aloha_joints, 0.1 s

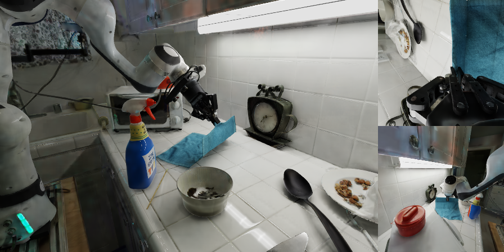R joints 34 12 -33 -121 -53 138 15, 639 -79 135, 32 -60 -73, -36 63 -69, 9. Camera 250 -689 399, 39 85 -36, 90 -43 -5
[0.596, 0.213, -0.569, -2.104, -0.928, 2.414, 0.259, 0.10]

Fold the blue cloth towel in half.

[0.710, 0.039, -0.525, -2.189, -0.959, 2.204, 0.364, 0.01]
